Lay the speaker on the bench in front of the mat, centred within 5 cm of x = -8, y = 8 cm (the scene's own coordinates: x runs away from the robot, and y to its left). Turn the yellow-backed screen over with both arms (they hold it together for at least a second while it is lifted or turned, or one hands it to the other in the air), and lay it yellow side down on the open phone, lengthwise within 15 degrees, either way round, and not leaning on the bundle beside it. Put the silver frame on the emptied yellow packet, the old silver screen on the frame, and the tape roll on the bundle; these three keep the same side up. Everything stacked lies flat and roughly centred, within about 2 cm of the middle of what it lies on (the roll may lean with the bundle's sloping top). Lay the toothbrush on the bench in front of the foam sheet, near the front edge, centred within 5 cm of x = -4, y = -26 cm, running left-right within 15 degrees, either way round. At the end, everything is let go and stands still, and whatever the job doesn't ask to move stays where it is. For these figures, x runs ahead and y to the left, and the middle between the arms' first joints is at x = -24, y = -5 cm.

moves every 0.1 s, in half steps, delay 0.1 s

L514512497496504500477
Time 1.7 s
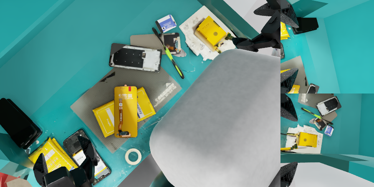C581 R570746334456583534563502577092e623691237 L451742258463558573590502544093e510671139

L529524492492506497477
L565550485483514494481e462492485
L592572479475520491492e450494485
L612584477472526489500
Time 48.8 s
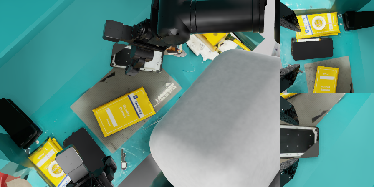C581 R493791323467594501511503599077e581685316 L469764240480594529583500556077e471677145

R474464407501466503490
R469484378503454502490
R473498354502450501490
R472498356502450501490e458514477
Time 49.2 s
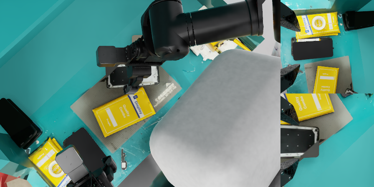C581 R489786304467594494487502599077e579684316 L469764240480594529583500556077e471677145

R476500368502452501490e454514475
R475502369502456501490
R488516423502472501490
R492526471500488500490
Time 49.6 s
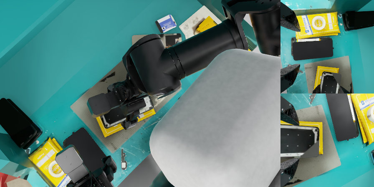C581 R484787278469594485457501590077e571686311 L469764240480594529583500556077e471677145

R503526507
R497512501
R497502501
R498500499
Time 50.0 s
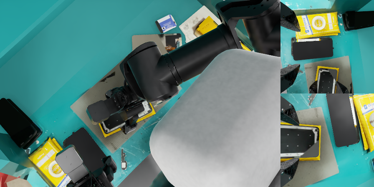C581 R484791277470594484454500589077e568687310 L469764240480594529583500556077e471677145

hold
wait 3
R500498500500500500514
R500498500500500500509
R499480502500502500507
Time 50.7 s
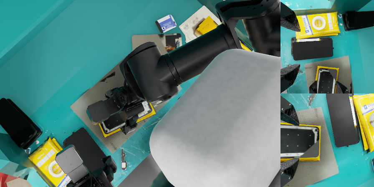C581 R484791277470594484454500589083e569687310 L469764240480594529583500556077e471677145

R501464503
R510458540501508503500
R526464574501514503500
R544480609500520500500
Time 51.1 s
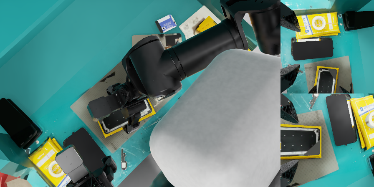C581 R486785280470594485457501590085e573685313 L469764240480594529583500556077e471677145

R547488619499524502500
R552494626500526500500e577488521
R554496623498526499500e571488512
R555498617497526501500
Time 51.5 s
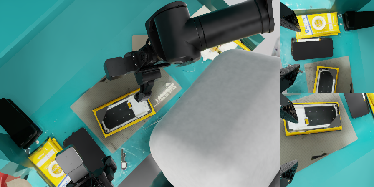C581 R496783304468594489472502596085e586681319 L469764240480594529583500556077e471677145

R557498625498526499500
R552500612498522499500
R540498600500520500500
R529496569500514500500
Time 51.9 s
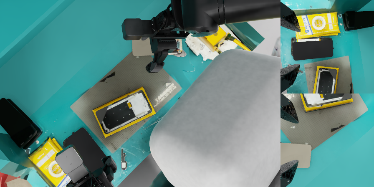C581 R507783326467594492488504599085e596678322 L469764240480594529583500556077e471677145

R518496545500510500500e516500498
R506496520e508506495
R503500507
hold
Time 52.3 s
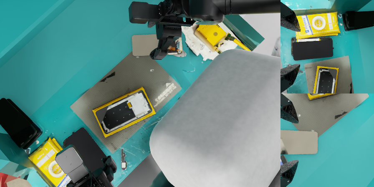C581 R510783334466594494494504600085e599677322 L469764240480594529583500556077e471677145

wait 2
R501514503500502500494
R502526504500502500494
R503534502500502500495
R504538498
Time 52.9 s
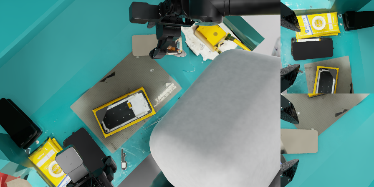C581 R509786335466594495495504600081e598678321 L469764240480594529583500556077e471677145

R503536495
R505530496
R504520498
R504514498
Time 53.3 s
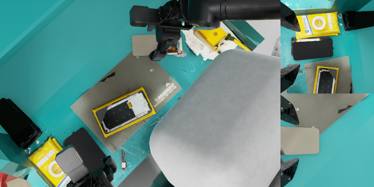C581 R510791335466594495496504600079e596680320 L469764240480594529583500556077e471677145

R501508498
R501504498
hold
hold
